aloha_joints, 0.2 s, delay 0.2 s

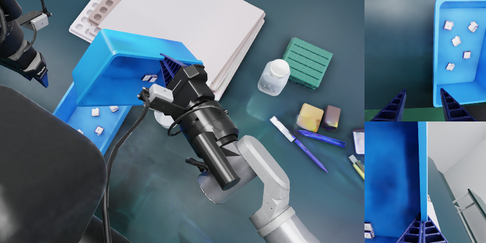R joints -44 -56 55 -120 -23 9 -101, 407 58 281, 42 89 -15, 68 -21 70, 3. L joints -6 78 -1 -128 83 91 43, 244 315 166, 1 -11 -99, 11 -99 11, 47. Camera 125 -171 943, 27 17 -95, 54 -84 0
[-0.111, 1.357, -0.021, -2.238, 1.443, 1.591, 0.755, 0.45, -0.760, -0.977, 0.963, -2.089, -0.402, 0.160, -1.758, 0.03]

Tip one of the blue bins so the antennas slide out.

[-0.111, 1.357, -0.021, -2.238, 1.443, 1.591, 0.755, 0.45, -0.536, -0.951, 0.892, -2.016, -0.307, -0.088, -1.834, 0.00]
